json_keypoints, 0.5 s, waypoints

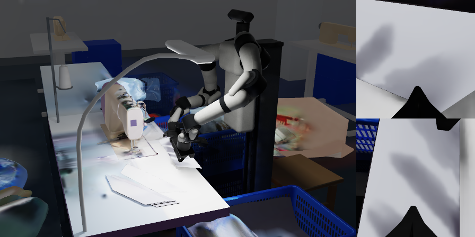R 307 43 18, 3 66 -75, 99 6 9, 0. L 335 146 21, -1 -41 -91, -7 91 -41, 0. Camera 896 1710 819, -31 -89 -34, -94 33 0
{"right": {"points": [304.1, -35.5, 108.5, 297.5, 42.8, 17.2, 317.4, 44.1, 19.0]}, "left": {"points": [336.0, 196.1, 129.9, 334.2, 155.6, 16.6, 335.6, 137.4, 24.8]}}

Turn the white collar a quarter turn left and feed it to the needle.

{"right": {"points": [307.2, -35.1, 98.9, 301.1, 44.7, 8.9, 321.0, 46.0, 10.9]}, "left": {"points": [336.5, 195.7, 117.8, 336.3, 155.1, 4.4, 337.9, 137.0, 12.7]}}
